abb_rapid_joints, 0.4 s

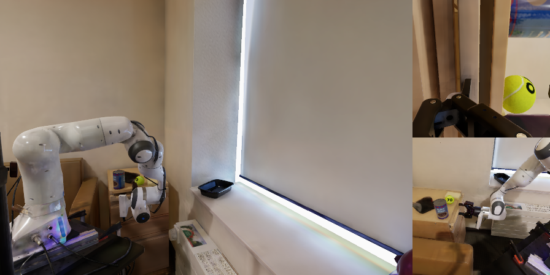R joints -34 80 31 -103 99 115 -98, 609 217 -9, 58 81 8, -6 -6 100, 86. Camera -374 -823 518, 88 45 -12, 46 -89 2
MoveAbsJ [-34.3,80.2,31.1,-102.5,99.1,115.3,-97.5], vmax, fine, tool0;
g_MoveTo 85.8;

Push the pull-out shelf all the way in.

MoveAbsJ [-32.1,81.5,30.8,-99.9,98.1,114.1,-95.3], vmax, fine, tool0;
